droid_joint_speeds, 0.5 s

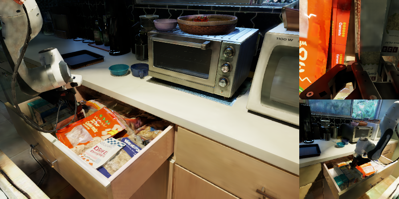R joints 13 24 7 -137 -39 169 61, 475 216 131, 18 -1 -98, 6 100 0, 28. Camera 31 -589 673, 69 53 -49, 60 -80 -3

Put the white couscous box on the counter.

[-0.30, -0.51, 0.41, -0.13, 0.61, -0.35, -0.51, 1.00]
